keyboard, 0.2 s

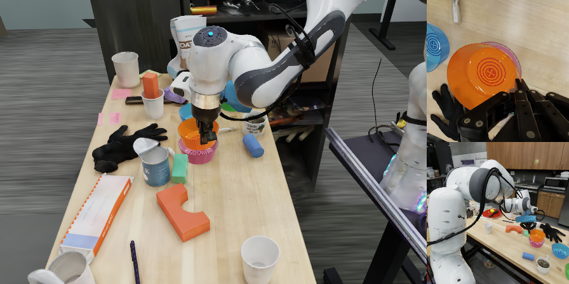R -29 616 799, -6 97 23, 31 23 -92, 2. Camera 716, 0 61 79, 100 1 0

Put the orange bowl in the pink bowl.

> f17 w1 x2
